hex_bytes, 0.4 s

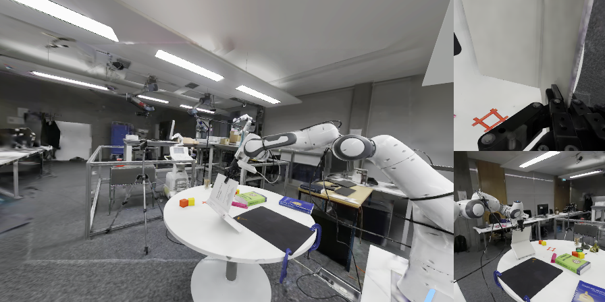R 18 258 908, -44 90 4, -79 -37 -49, 4. Camera 547, 1 7 100, 100 -8 0

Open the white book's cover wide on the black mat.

8037FF801800800800FF7
